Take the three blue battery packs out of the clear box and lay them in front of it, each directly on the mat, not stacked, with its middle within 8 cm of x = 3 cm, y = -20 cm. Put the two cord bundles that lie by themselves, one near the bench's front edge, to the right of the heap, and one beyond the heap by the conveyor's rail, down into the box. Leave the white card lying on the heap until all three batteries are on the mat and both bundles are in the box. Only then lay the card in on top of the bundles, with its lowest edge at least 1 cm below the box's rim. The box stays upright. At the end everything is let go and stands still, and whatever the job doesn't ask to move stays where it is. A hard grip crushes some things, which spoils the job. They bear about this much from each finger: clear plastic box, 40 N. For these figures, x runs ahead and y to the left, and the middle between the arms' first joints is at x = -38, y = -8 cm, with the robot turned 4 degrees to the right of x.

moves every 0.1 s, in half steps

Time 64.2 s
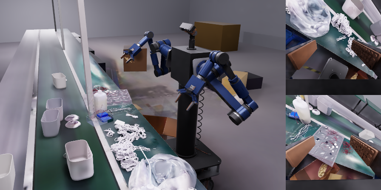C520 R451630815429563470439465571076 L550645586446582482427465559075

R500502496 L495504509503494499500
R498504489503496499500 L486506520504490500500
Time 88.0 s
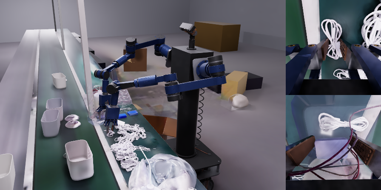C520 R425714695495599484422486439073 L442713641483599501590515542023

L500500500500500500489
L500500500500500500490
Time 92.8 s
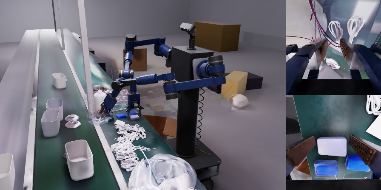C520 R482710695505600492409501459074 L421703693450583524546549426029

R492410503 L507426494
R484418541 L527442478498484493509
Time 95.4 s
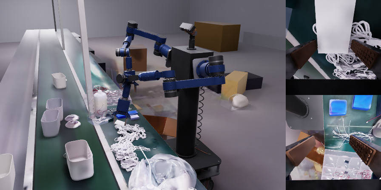C520 R472682746504600492409501460074 L456712665479597485598520496072

L500500500500500500495
L500500500500500500492
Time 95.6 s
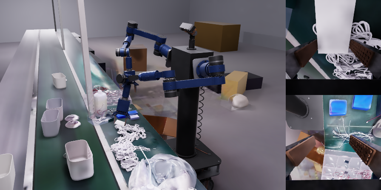C520 R472682746504600492409501460074 L456712665479597485598520496069

L500500500500500500492
L500500500500500500492
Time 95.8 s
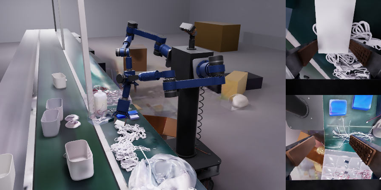C520 R472682746504600492409501460074 L456712665479597485598520496067

L500500500500500500492
L500500500500500500495
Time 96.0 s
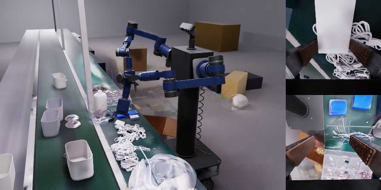C520 R472682746504600492409501460074 L456712665479597485598520496066

L500500500500500500495
L500500500500500500506
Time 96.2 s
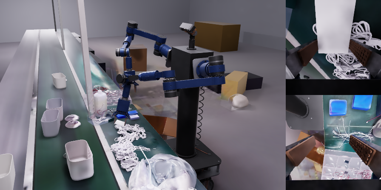C520 R472682746504600492409501460074 L456712665479597485598520496066

hold
hold
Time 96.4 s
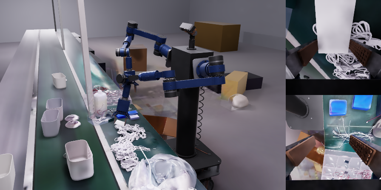C520 R472682746504600492409501460074 L456712665479597485598520496066

hold
L498482499
L500462500
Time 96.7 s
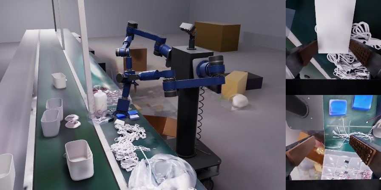C520 R472682746504600492409501460074 L456710665479597485598521496066

L494444504
L488430504
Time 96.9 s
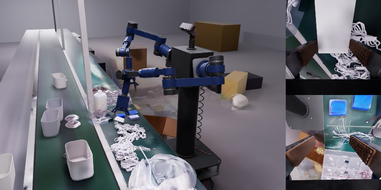C520 R472682746504600492409501460074 L455703666479597485598520496066

L462438516492528510500
L438450528482554519500
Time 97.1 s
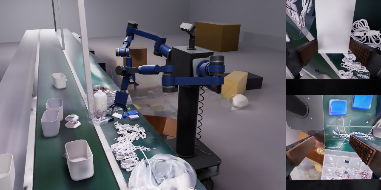C520 R472682746504600492409501460074 L450697667473595484595524481066

L420460540476568523500
L404464549476576525500
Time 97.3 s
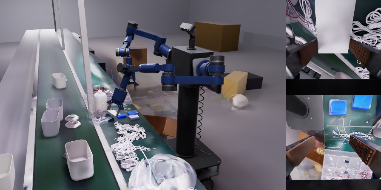C520 R472682746504600492409501460074 L440693672459590485583530452066

L404468551476576525500
L405470554475578527500
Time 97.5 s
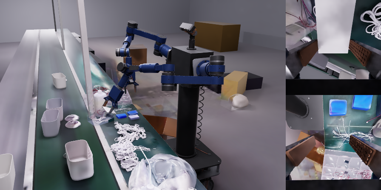C520 R472682746504600492409501460074 L429689678446584491560531427066

L426486549485544516500
L448502542497510503500
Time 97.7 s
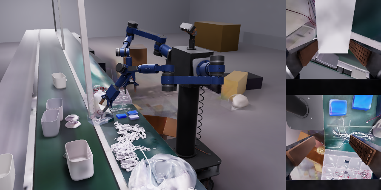C520 R472682746504600492409501460074 L421688682442581494550530419066

L467528530
L488554519
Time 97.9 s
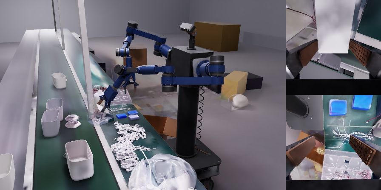C520 R472682746504600492409501460074 L418691685442581495549530418066

L500558511
L501554503
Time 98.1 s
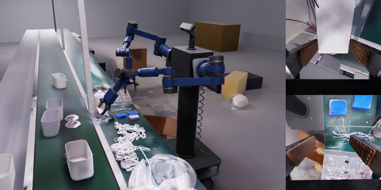C520 R472682746504600492409501460074 L418697686442581495549530419066

L502538501
L504528501
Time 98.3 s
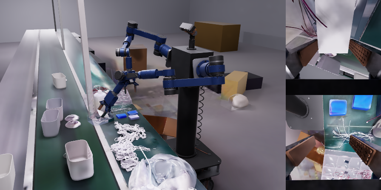C520 R472682746504600492409501460074 L418701686442581495549530419066

L502514501500500500514
L502504501500500500507
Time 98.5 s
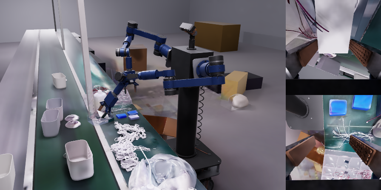C520 R472682746504600492409501460074 L418702686442581495549530418069

L500500500500500500505
hold
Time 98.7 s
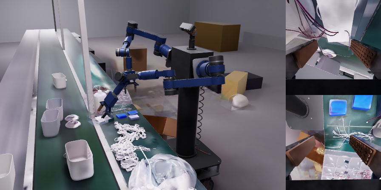C520 R472682746504600492409501460074 L418702686442581495549530418072

hold
hold
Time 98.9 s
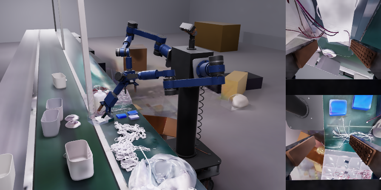C520 R472682746504600492409501460074 L418702686442581495549530418072

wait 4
L504480501
L508460501
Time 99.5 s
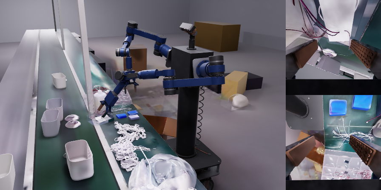C520 R472682746504600492409501460074 L419700686442581495549531419072

L524446492
L541442483
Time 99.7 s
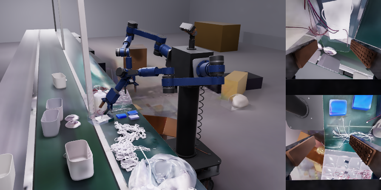C520 R472682746504600492409501460074 L423694686442581495550531419072

L560444471
L575448466
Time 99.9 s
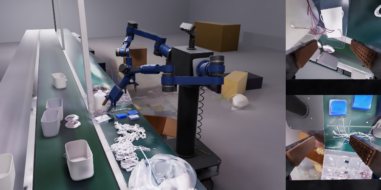C520 R472682746504600492409501460074 L430689683442581495550531419072

L591448464
L598440456
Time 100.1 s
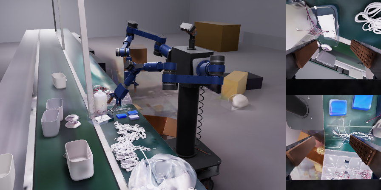C520 R472682746504600492409501460074 L441683679442581495550531419072

L590444459
L585448462
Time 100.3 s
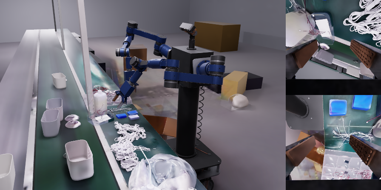C520 R472682746504600492409501460074 L451677675442581495549531419072

L560462471
L535476481
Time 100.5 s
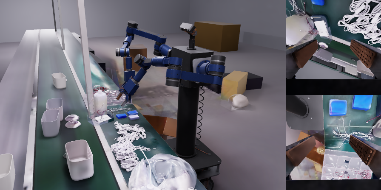C520 R472682746504600492409501460074 L456673672442581495549531418072

L518488492
L503496499
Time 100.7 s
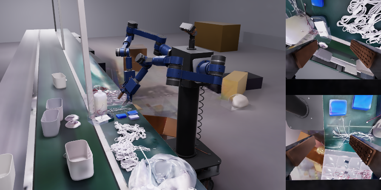C520 R472682746504600492409501460074 L458673672442581495549531418072

hold
hold
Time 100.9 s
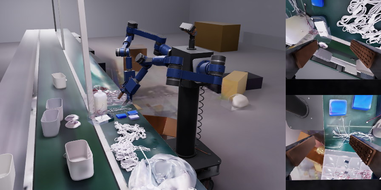C520 R472682746504600492409501460074 L458672672441581495549531418072

hold
hold
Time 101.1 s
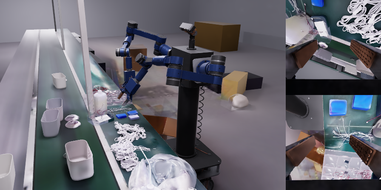C520 R472682746504600492409501460074 L458672672442581495549531418072

hold
hold
